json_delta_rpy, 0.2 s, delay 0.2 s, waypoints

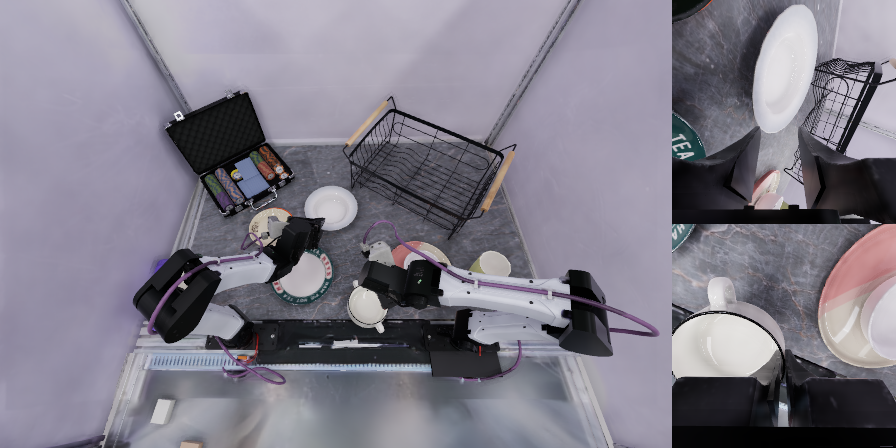R 97 -90 95, 37 18 -91, 44 -90 0, 5. L 320 93 81, 83 -17 -54, 51 -18 84, 39. Camera -110 15 851, 49 3 -87, 1 -100 -3

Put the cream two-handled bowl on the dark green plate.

{"right": {"position": {"x": -0.2, "y": 0.5, "z": -1.2}, "rotation": {"roll": -0.2, "pitch": 0.2, "yaw": -0.2}, "grip": 0.00}, "left": {"position": {"x": -23.7, "y": 17.2, "z": 12.5}, "rotation": {"roll": 4.2, "pitch": 4.2, "yaw": 1.7}, "grip": 0.45}}
